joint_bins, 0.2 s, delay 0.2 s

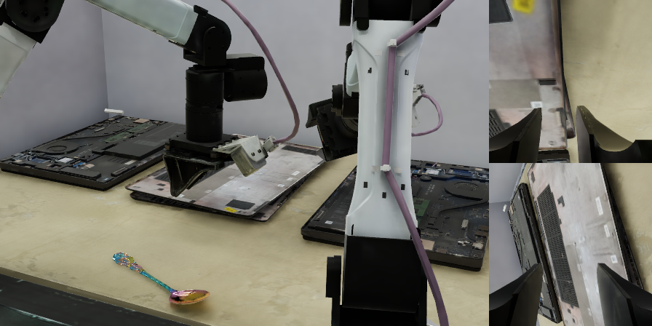R joints 18 112 63 23 -10 71, 484 -82 105, 78 44 -45, -26 -43 -87, 45. L joints -37 125 99 -65 0 57, 332 90 42, -2 2 -100, -100 8 2, 27. Camera -503 -410 418, 85 40 -33, 43 -90 0

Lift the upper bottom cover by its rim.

128 128 128 128 128 128 127 128 129 127 131 128 128 74
